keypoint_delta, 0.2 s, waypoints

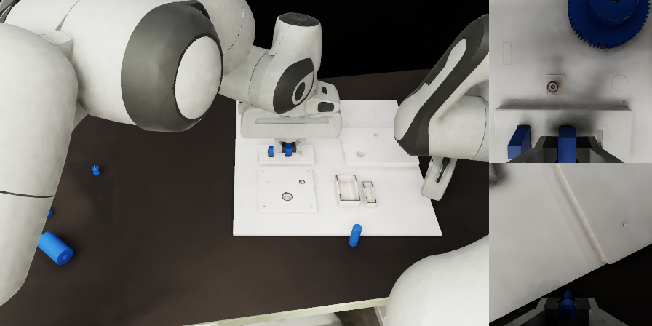R 375 688 599, 0 100 0, 46 0 89, 11. L 92 683 677, 0 100 -7, 100 0 0, 12. Camera 716, 0 73 68, 100 0 0

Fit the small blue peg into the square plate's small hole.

R500500500505500510495500490 L501504495486501509510501509
